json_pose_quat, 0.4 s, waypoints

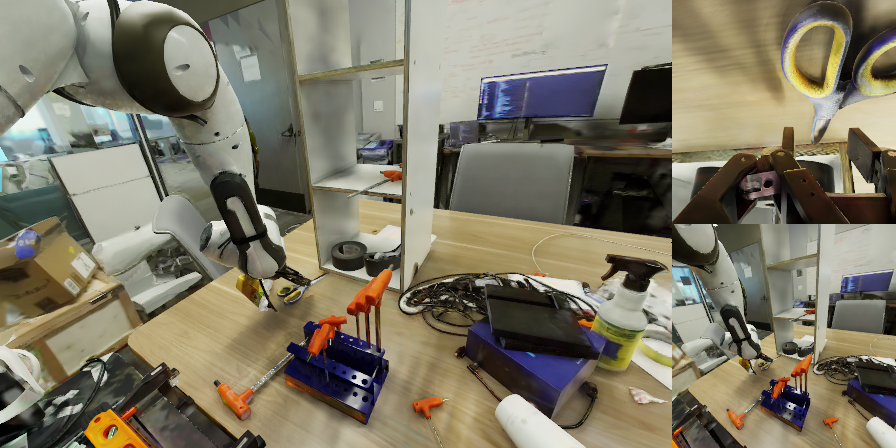R 639 180 44, 66 -15 -73, 20 98 -2, 40. Camera 134 -344 553, 73 54 -42, 56 -82 -8
{"arm": {"position": [0.639, 0.180, 0.044], "rotation": [0.363, 0.091, 0.926, -0.044], "gripper": 0.040}}

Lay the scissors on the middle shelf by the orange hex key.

{"arm": {"position": [0.655, 0.184, 0.018], "rotation": [0.359, 0.090, 0.928, -0.037]}}
